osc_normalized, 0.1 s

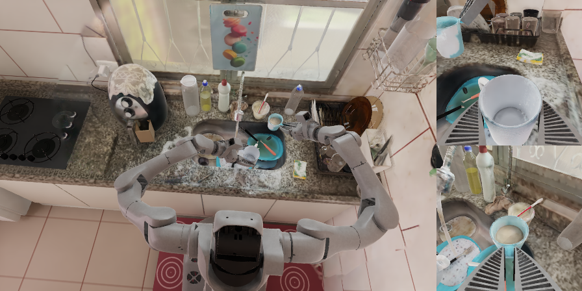R 624 -238 328, 57 45 -69, 63 -77 2, 14. L 486 -83 237, 19 -77 -61, -97 -23 -2, 96. Camera -115 49 1420, 48 3 -88, 7 -100 1

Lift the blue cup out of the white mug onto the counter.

[0.039, -0.083, -0.023, 0.002, -0.007, -0.083, 1.00, 0.022, -0.064, 0.006, 0.002, -0.005, 0.057, -0.52]
